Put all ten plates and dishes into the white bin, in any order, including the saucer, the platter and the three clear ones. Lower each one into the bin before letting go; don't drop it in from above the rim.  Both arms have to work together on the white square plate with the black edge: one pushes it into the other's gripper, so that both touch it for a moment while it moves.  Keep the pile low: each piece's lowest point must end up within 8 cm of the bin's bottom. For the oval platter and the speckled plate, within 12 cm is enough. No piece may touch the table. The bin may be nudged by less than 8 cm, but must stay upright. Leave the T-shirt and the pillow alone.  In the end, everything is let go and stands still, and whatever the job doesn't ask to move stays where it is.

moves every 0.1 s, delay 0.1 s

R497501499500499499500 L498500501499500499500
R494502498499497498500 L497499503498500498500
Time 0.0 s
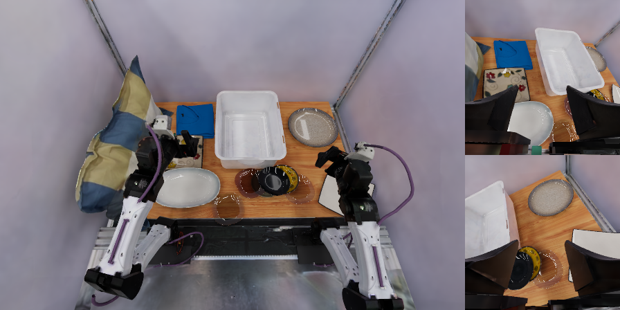C560 R598676355517530594593527474087 L462661366528523593594474478088

R485505496498494495500 L492499507495499495488
R479508493497491492500 L489497510492499491488
R471511489497487487493 L485492514490499486477
R470513486497486484493 L485485516489499483485
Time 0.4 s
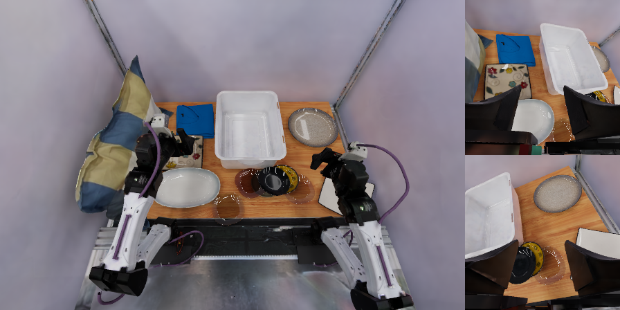C560 R591678354508532594596524484087 L458664368525529592594470484075

R470514485497486482492 L485481516488500480475
R472514486498488481500 L486482516487501479485
R475513487499489481495 L489483512488501480479
R476514488500490481500 L492485510489502482489
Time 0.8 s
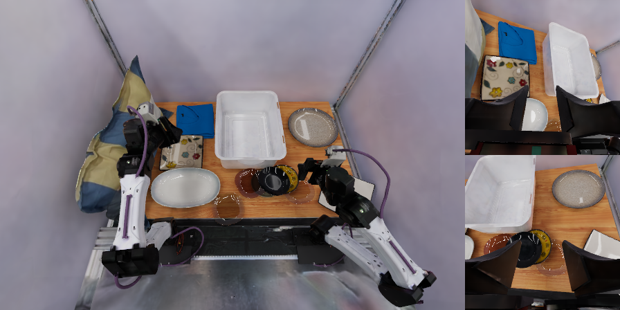C560 R576682349489534593599511508078 L449663376524538589588453496047

R476515489500490480495 L498487505492503485489
R474515490501489480500 L501487502495503488500
R473514490502488481495 L504488498498503492500
R472513491504487481500 L505487497500503495500
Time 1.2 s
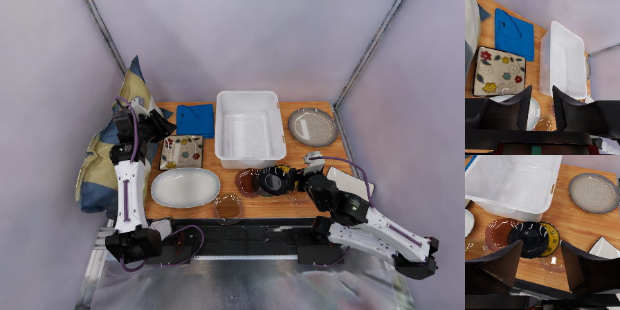C560 R562687343476538589595493529072 L446663379528544585581441503036

R471511491505486482495 L505485497502503497500
R468509491506485483500 L503485498502502498500
R465507492507484485495 L503486499502502498500
R462506492507484487500 L502487499503502498500
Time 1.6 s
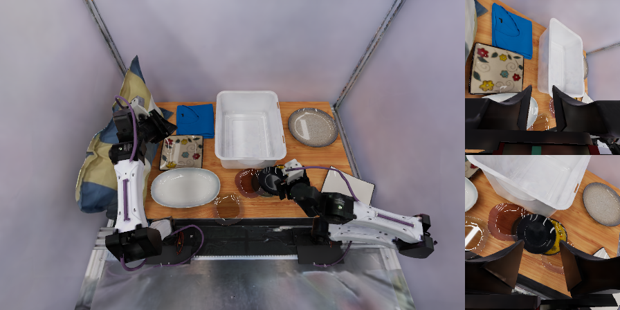C560 R551692338466543584584475547067 L447662378530544585580440503036

R461506492508483488495 L502489499503502498500
R459505492508482489500 L501493499
R458505491509481489495 L501495500
R456505490508480489500 L501496500
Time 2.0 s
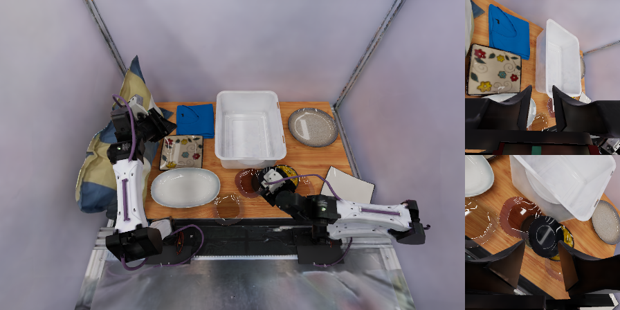C560 R541697335459545579571462559062 L447660378532542585579439501036

R454505489508478490495 L500498500
R452505489508477491500
R451505489508477492495
R450506488509476492500
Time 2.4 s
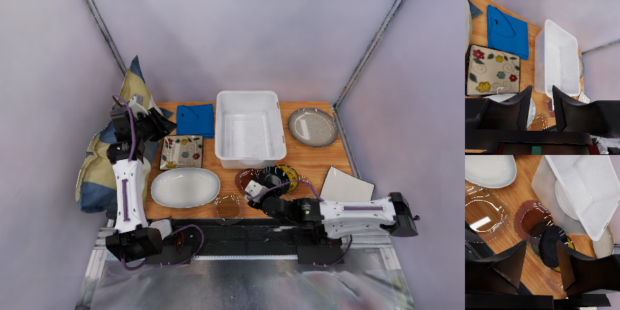C560 R527702331449547572549448570056 L447660378532542585579439500036

R450507488509475492495
R449506487509475492500
R449506488510475493494
R448505488510474494500
